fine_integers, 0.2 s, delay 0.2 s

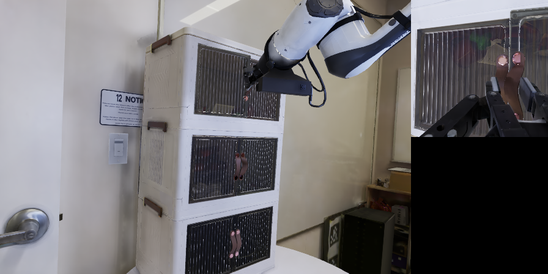R 728 -10 680, 87 -38 -32, 40 92 0, 30. Camera 153 569 540, 82 -57 -3, -57 -82 5
72837,-1003,67979,3830,18711,-2802,2984

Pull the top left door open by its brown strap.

71442,-8,67992,3490,18584,-2608,5205
